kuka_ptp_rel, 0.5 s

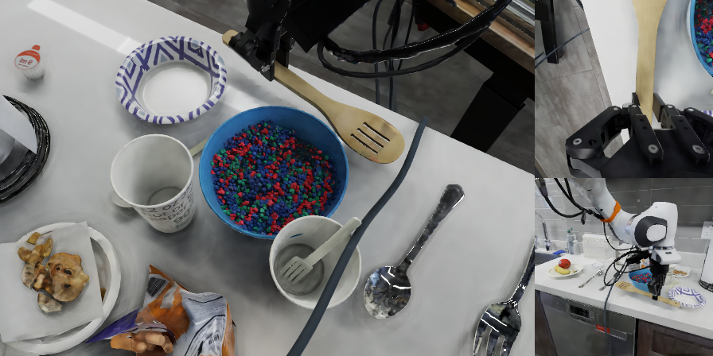R joints -16 16 -3 -117 1 135 66, 565 -194 55, 1 -1 -100, 100 6 1, 24. Camera 853 121 559, -30 -34 -89, -75 66 -1

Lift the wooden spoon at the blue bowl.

PTP_REL {A1 -0.55, A2 -0.12, A3 0.51, A4 -0.17, A5 -0.13, A6 0.20, A7 0.06}
GRIP(0.4)
